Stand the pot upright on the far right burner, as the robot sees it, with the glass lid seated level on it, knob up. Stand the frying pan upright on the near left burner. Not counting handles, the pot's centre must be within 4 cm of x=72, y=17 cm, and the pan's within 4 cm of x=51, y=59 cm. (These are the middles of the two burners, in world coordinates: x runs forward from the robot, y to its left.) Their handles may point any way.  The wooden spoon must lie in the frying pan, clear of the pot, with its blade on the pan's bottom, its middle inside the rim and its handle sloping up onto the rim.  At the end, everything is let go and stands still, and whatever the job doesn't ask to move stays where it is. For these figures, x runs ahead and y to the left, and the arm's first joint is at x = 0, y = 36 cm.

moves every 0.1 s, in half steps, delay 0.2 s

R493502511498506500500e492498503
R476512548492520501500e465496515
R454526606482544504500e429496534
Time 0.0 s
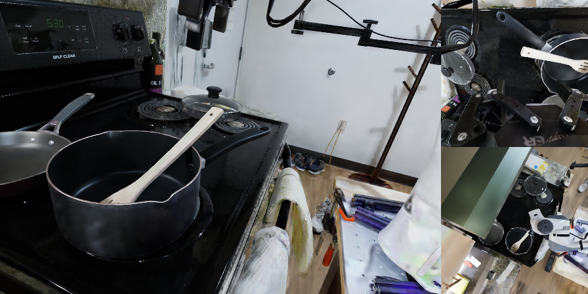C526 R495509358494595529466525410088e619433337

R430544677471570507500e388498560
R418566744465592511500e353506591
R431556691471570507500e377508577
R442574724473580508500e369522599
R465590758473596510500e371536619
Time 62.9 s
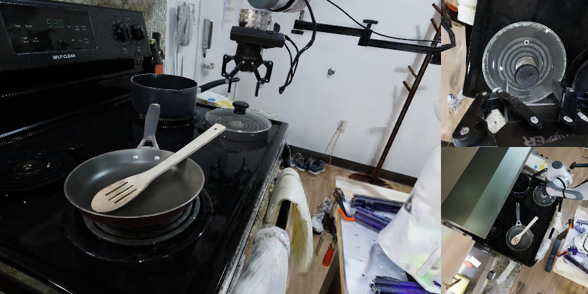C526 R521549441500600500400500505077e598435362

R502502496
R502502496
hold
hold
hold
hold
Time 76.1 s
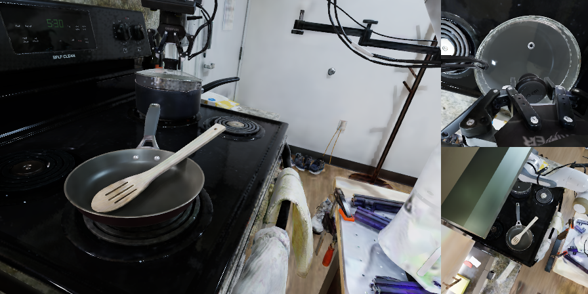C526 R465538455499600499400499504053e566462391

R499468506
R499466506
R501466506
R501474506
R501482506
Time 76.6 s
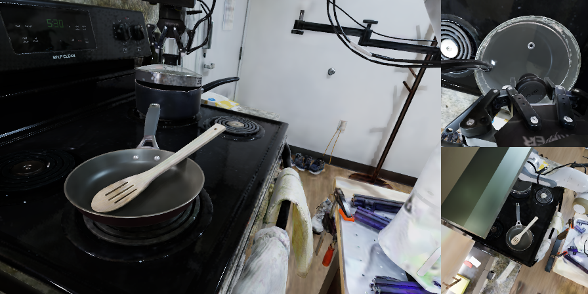C526 R465534454500600498400500504053e566463390

R501488506
R502492504
R502494504
R502496504
R502496504
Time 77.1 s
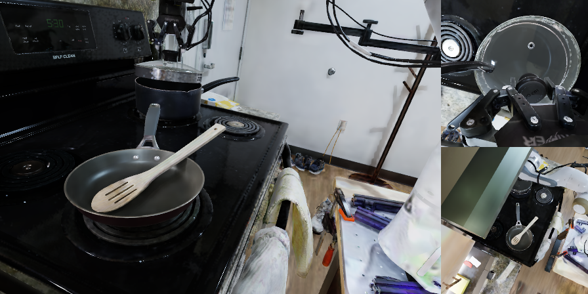C526 R465532454500600498400500505053e566463390

R502498504
hold
hold
R498498502503500506490
R494494503507502513490
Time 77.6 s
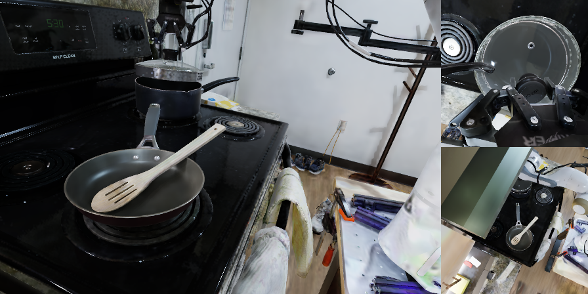C526 R465531455501600500400501505053e566462390

R487486507514502521490
R487482507519504530490
R498482502517504530490
R508484497516504525490
R517492489509502517490
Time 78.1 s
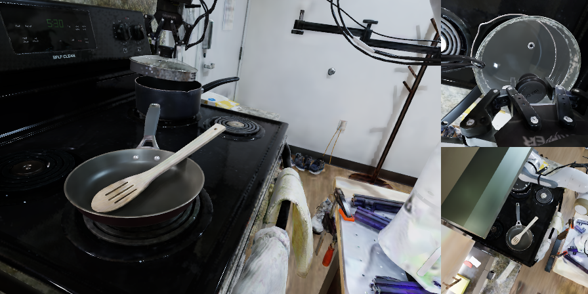C526 R460529458491599507401490506053e568460388

R517498485503502512490
R515502485499502508490
R509504487499502508490
R505502488499500508490
R505502490499500508490
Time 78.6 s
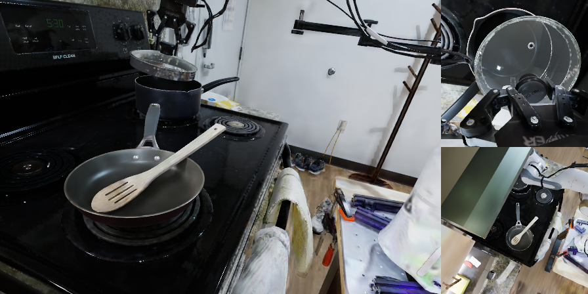C526 R461527458485598513401484506053e573453385

R507502489497500506490
R507504487
R503506488
R499506492
R496504498
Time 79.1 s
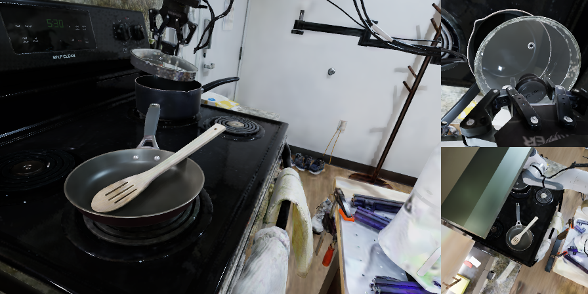C526 R462527458482597514402481507053e575451384

R496502502
R498500504
R498500504
R496500504
R496500504
R496500504
R496500502
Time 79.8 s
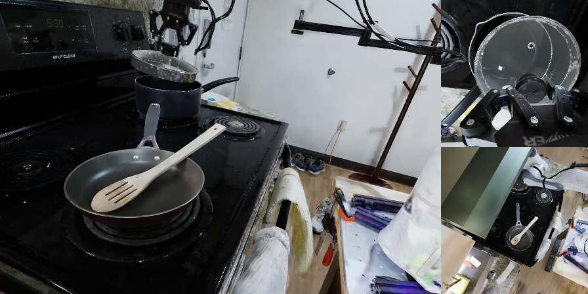C526 R462527457482597513402481507053e575451383

R496500504
R496500504
R496500504
R496500504
R496500502
R496502502
R496502502
R498502502
